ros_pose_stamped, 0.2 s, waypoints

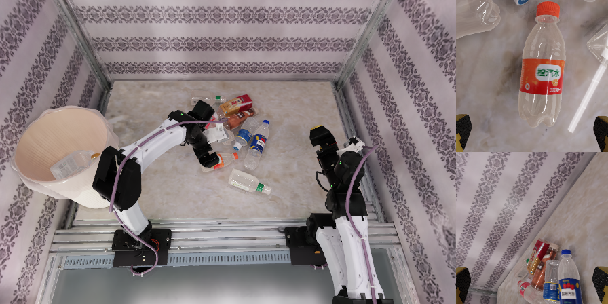R 258 -297 263, 98 6 -18, -12 -50 -85, 93. L 296 71 121, 15 -29 -95, -92 -40 -2, 92. Camera -181 25 950, 49 -3 -87, -3 -100 2
right_pose: {position: {x: 0.2578, y: -0.2967, z: 0.2631}, orientation: {x: -0.675, y: 0.365, z: -0.544, w: 0.339}}
right_gripper: {position: 0.0926}
left_pose: {position: {x: 0.2961, y: 0.0713, z: 0.1211}, orientation: {x: 0.825, y: -0.541, z: 0.141, w: 0.081}}
left_gripper: {position: 0.0920}

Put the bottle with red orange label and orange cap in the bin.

right_pose: {position: {x: 0.2577, y: -0.2966, z: 0.2631}, orientation: {x: -0.676, y: 0.365, z: -0.543, w: 0.339}}
right_gripper: {position: 0.0929}
left_pose: {position: {x: 0.2916, y: 0.0612, z: 0.1091}, orientation: {x: 0.814, y: -0.558, z: 0.131, w: 0.094}}
left_gripper: {position: 0.0927}
